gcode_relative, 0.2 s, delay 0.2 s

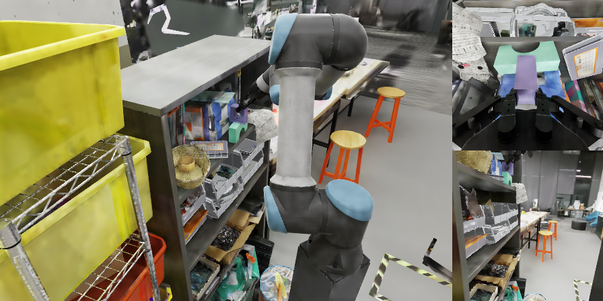R 706 -108 146, 54 34 -76, -54 84 0, 27. Camera -353 534 721, 74 -39 -54, -47 -88 0

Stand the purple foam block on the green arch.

G91 G1 X0.0 Y0.0 Z0.0 A0.0 B0.0 C0.0 S5.6
